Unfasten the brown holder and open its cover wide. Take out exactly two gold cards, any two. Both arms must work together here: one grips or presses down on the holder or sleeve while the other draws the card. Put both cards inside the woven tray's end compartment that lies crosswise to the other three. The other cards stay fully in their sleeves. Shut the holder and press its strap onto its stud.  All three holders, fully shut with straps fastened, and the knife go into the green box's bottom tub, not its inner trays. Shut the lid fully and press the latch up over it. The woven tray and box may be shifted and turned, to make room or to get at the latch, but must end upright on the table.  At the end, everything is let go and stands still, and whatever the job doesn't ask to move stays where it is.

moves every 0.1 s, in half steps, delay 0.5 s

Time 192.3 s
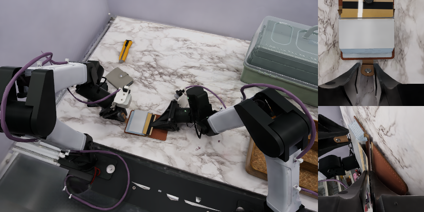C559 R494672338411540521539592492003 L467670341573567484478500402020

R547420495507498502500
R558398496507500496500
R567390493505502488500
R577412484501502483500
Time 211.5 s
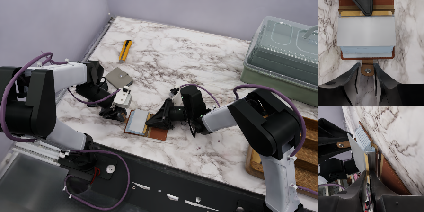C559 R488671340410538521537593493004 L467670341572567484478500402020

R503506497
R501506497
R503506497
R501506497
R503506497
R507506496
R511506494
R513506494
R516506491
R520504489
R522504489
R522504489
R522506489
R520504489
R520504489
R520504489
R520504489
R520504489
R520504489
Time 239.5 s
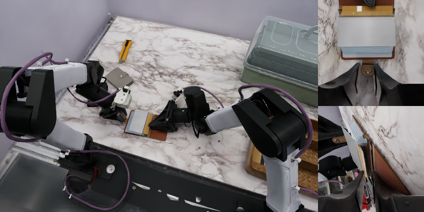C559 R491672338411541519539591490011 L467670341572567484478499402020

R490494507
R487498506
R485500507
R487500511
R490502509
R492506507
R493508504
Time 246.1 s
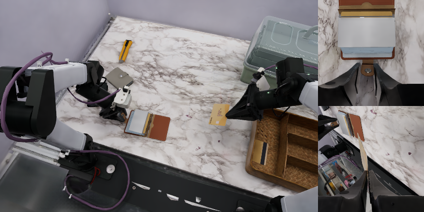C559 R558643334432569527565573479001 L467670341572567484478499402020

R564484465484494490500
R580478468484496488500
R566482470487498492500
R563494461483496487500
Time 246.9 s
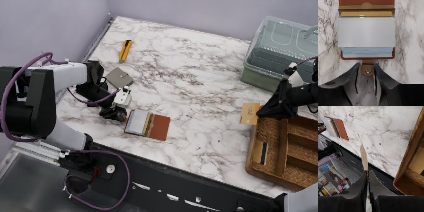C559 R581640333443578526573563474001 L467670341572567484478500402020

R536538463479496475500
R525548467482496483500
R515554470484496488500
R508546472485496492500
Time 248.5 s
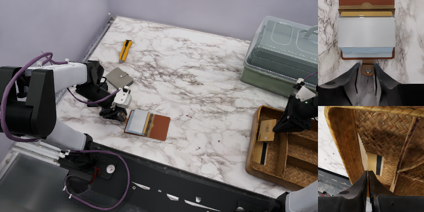C559 R597660328466593517587537469001 L467670341572567484478500402020

R490506476489498506500
R490504476489498506500
R490502476489498506500
R488502476489498506500
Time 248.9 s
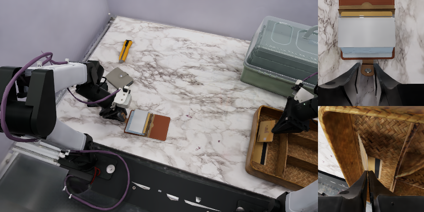C559 R597662328467593517588537469001 L467670341572567484478500402020

R488502476489498506500
R489502478491498505500
R493500483492498502500
R495498491
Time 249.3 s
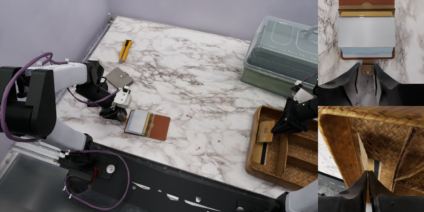C559 R597663328467593517588537469001 L467670341572567484478500402020

R499498496
hold
R503498503
R504500505
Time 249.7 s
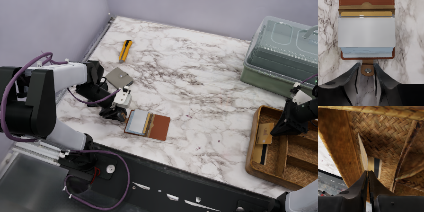C559 R596663327465593514587537468001 L467670341572567484478500402020

R504498505
R504498505502500499540
R502498506502500499540
R502498506502500499536
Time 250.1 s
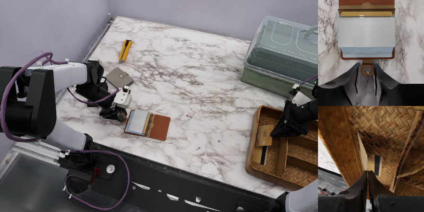C559 R596663325465593512587537468001 L467670341572567484478500402020

R502498506502500499508
R502498506502500499505
R502498506
R501496504
R501496504
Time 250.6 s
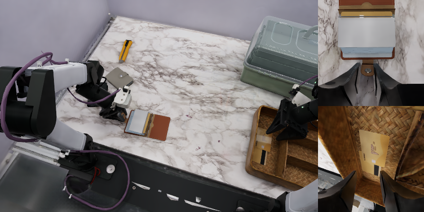C559 R596663325465593512587537468042 L467670341572567484478500402020

R501496504
hold
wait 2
R511472494
R520444491
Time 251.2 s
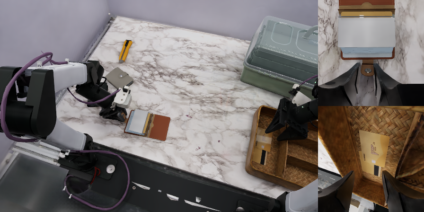C559 R596663326465593512587537468046 L467670341572567484478500402020

R530416488
R532404481
R487412500494498500500
R438422524491494497500
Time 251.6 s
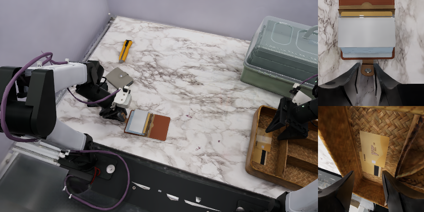C559 R596663326465593512587537468046 L467670341572567484478500402020

R391450546488492495500
R362474559486492494500
R355502553484500495500
R360514549483506493500
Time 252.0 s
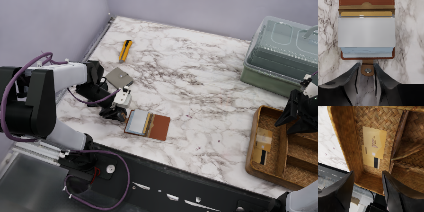C559 R601650328466593515588537469046 L467670341572567484478500402020

R361516545489510491500
R360514549495510491500
R356516542499510492500
R355520532502512493500
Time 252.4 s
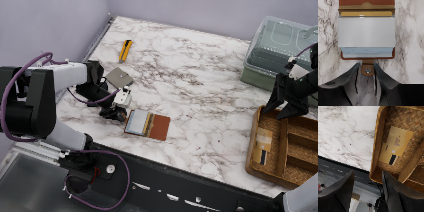C559 R584643335468594510592534478046 L467670341572567484478500402020

R352524523504512494500
R351524519505512496500
R349526513508512498500
R349528509508510498500
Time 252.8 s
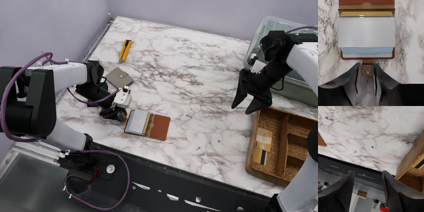C559 R558646341471596501594529481046 L467670341572567484478500402020

R350532496508510499500
R350534490508510499500
R375554490508512498500
R398574495507512496500
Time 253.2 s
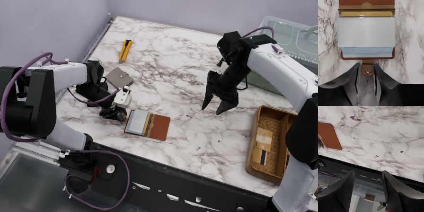C559 R533650341473596500595526483046 L467670341572567484478500402020

R437588508505514490500
R466598517503514484500
R488580521504514486500
R495556518505510490500
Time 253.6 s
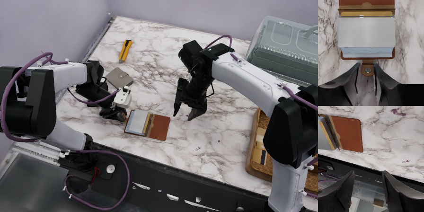C559 R510656336475597500596525486046 L467670341572567484478500402020

R497532518508508498500
R498522513508506499500
R499526509506506500500
R501532504503506497500
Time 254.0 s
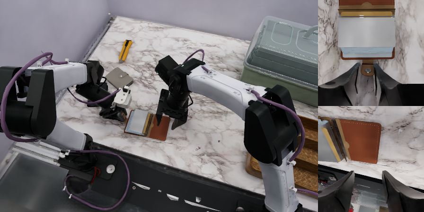C559 R502669335481598499597518483046 L467670341572567484478500402020

R503528503501506497500
R503522501501506497500
R503520501
R504518499
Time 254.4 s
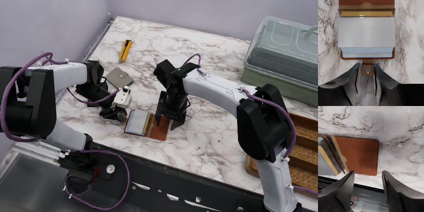C559 R502672336481598501597519482046 L467670341572567484478500402020

R504518499
R504518499
R506516498
R503512501
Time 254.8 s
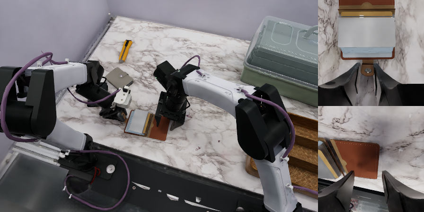C559 R501673337481598502597519482046 L467670341572567484478500402020

R501506502
hold
hold
R492500502
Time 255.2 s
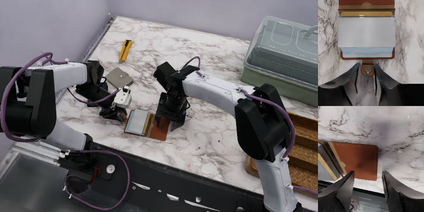C559 R502674337482598502596518481046 L467670341572567484478500402020

R485498505
R477496507
R471496507
R469496508
R472496505
R480496502
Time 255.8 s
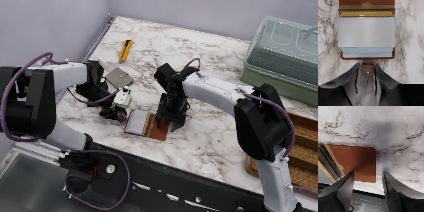C559 R502675337483598502596518479046 L467670341572567484478500402020

R484496501
R482490502502498506500
R482482502503498510500
R480474502504498511500
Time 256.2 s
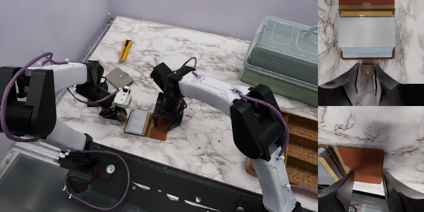C559 R499675338483599503596517480046 L467670341572567484478500402020

R480466502505498515500
R478456503505498522500
R477446505508498525500
R472436505509498533500
R468424506509498539500
R463414508511498547500
R457404510513496553500
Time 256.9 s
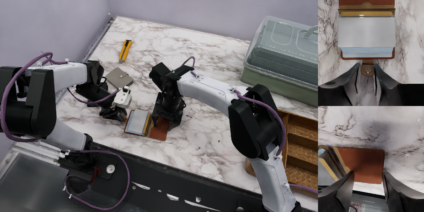C559 R499675338484599503596516479046 L467670341572567484478500402020

R457410510511496547500
R458418512510496539500
R460430513510496532500
R463438514511496528500
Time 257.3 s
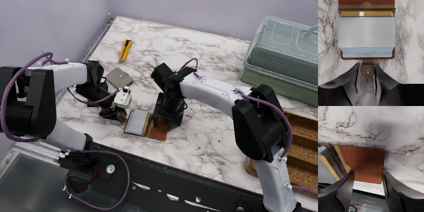C559 R499674337478598504595522479046 L467670341572567484478499402020

R464438514511496526500
R466438513510496524500
R468442512510496524500
R470452512509496520500
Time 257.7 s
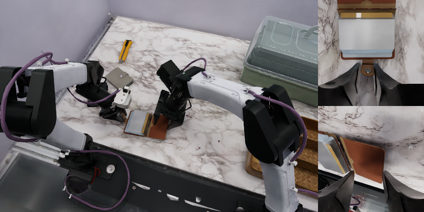C559 R499670337470595505593530478047 L467670341572568484478500402020

R480474511506498513500
R499498503
R510512497496500493500
R513514496495500491500
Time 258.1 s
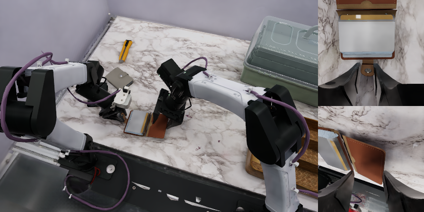C559 R497666337465593506591536480047 L467670341572568484478500402020

R513514496495502491500
R515516493495502491500
R515520493495502491500
R513518494495502491500
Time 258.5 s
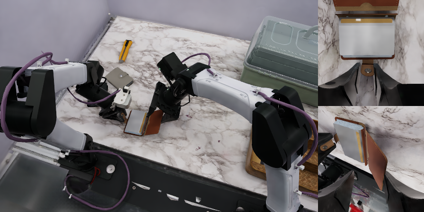C559 R493660339455589510587546483047 L467670341572568484478500402020

R510516497498500492500
R508516498
R504514501
R501512502
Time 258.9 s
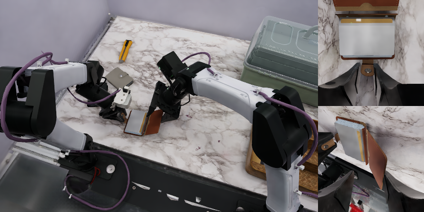C559 R493660339456589510587545483047 L467670341572567484478499402020

R500510500
R500506500
hold
hold
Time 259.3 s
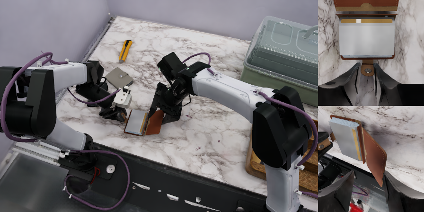C559 R494660338458590508588543482047 L467670341572567484478500402020

hold
R485488505504500513500
R469478508506500525500
R453470511509500535500
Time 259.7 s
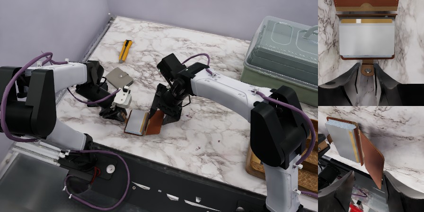C559 R494662338459591508589542481047 L467670341572567484478500402020

R444462508507500542500
R434454511510500549500
R429446515511500553500
R442448510510500545500
R442446510510500545500
R446450507512500542500
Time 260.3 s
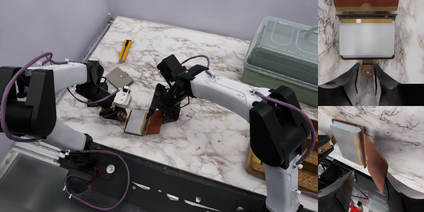C559 R491663340452587510586549483047 L467670341572567484478500402020

R447454505512498542500
R454454502510498537500
R460458500509496535500
R464466499509496533500
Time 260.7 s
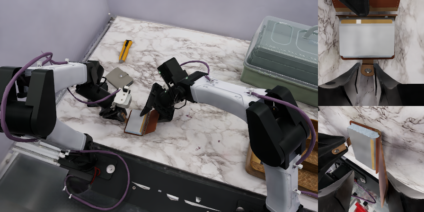C559 R486662342440579513577562483047 L467670341572567484478500402020

R469476495509496533500
R469480495509496533500
R467486496509498533500
R465488497507498529500
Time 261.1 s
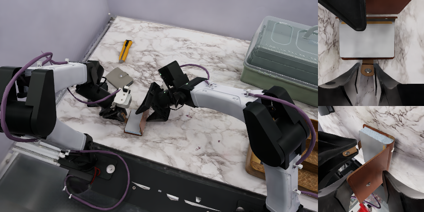C559 R482662343431570517569571484047 L467670341572567484478500402020

R463488497507498523500
R463488497506498519500
R465490497507500515500
R465490497507500515500
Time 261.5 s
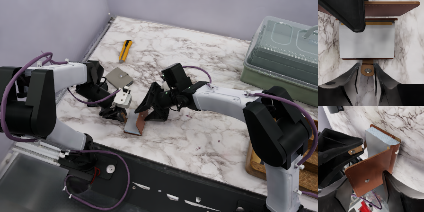C559 R482661343424563517562577486048 L467670341572567484478500402020

R465488497507500515500
R465490497507500515500 L503498497
R465490497507500515500
R465490497507500515500
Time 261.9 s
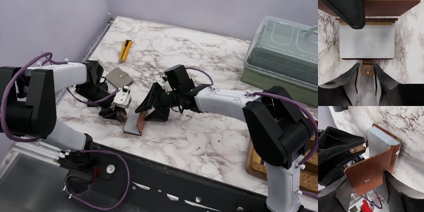C559 R482661343422561517559580486048 L467670341572568484479500402020

R469482495506500511508 L504498499
R473476494505500509508 L504498499
R477470493506498504507
R492468496502500499500
R499458503
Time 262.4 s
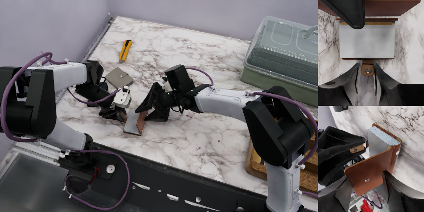C559 R482661343422560517559580486048 L466670341572568484479500402020

R497446503
R487448506506500504500
R481454506507500508500
R481456506507500510500
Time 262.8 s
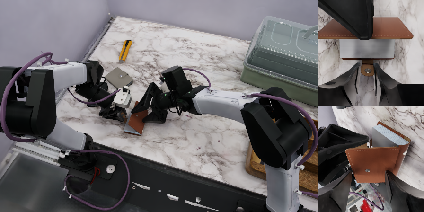C559 R480661342421560516558580487056 L467670341572567484479500402020

R478466503507498510500
R477470505508500512500
R475472506508500512500
R473480509507500515500
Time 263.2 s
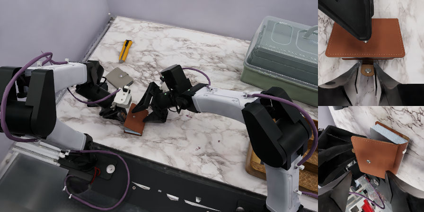C559 R480660342423562516560579485056 L467670341573567484479500402020

R475488506507500515500
R477494505504500513500
R482496502504498511500
R486496496501498510500
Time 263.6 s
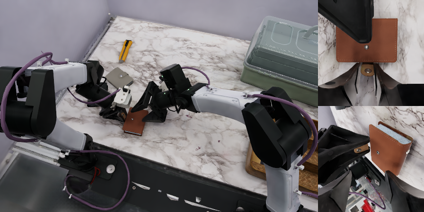C559 R479659342422561516559579486056 L467670341573567484479500402020

R487494494501498508500
R489492493501498508500
R491496490500498506500
R491496490500498506500
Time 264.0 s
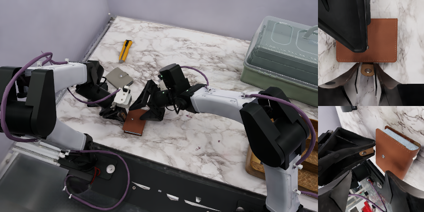C559 R477659344420558519556582488056 L467670341573567484479500402020

R493498490
R493496492
R496496495
R499496498
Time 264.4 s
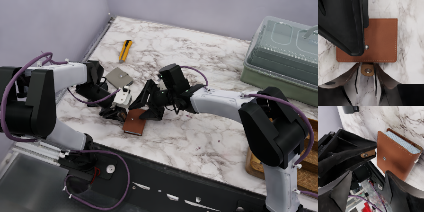C559 R477658344420556520555583488056 L467670341573567484479500402020

hold
hold
hold
hold
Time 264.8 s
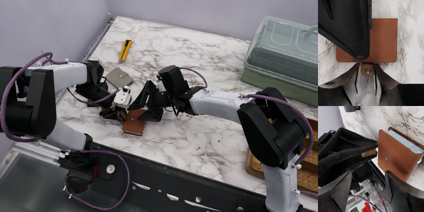C559 R476658343419555519554584489056 L467670341573567484479500402020

hold
R508508499500500500460
R514518498500500500460
R520526498500500500460
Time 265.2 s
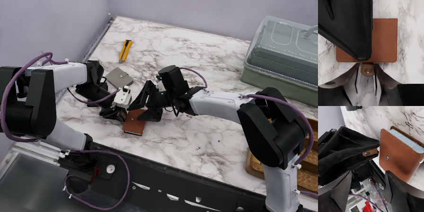C559 R476658343418554519553584489056 L467670341573567484479500402020

R521526500501500502482
R520520502503500503488
R521520508506500504500
R518518511506500504500
R514514512506500506500
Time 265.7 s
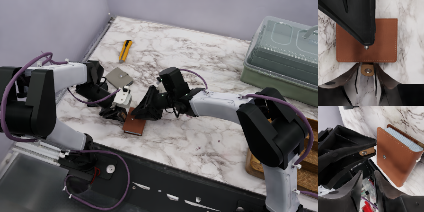C559 R477661341418555517554583488012 L467670341573567484479500402020

R511512513508500506500
R511514509506500504500
R509518510
R507520510
